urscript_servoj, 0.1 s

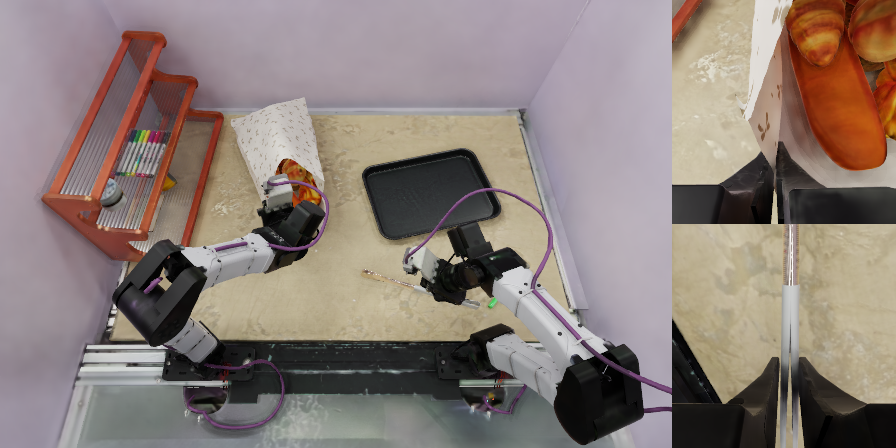R joints 20 56 32 -49 -20 -49, 148 -216 56, 13 42 -90, 95 -32 -1, 13. L joints -43 89 45 -5 -59 -37, 335 179 100, 82 40 -41, 38 -91 -13, 3. Camera -155 24 977, 47 -1 -88, -1 -100 0
servoj([0.3418, 0.9748, 0.5570, -0.8581, -0.3550, -0.8532]) # right
rq_move(220) # right
servoj([-0.7434, 1.5558, 0.7822, -0.0824, -1.0340, -0.6453]) # left
rq_move(248) # left

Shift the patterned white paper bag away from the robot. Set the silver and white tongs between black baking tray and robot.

servoj([0.3843, 0.9301, 0.4992, -0.8421, -0.3991, -0.9006]) # right
rq_move(255) # right
servoj([-0.7520, 1.5656, 0.7883, -0.0536, -1.0933, -0.6752]) # left
rq_move(255) # left
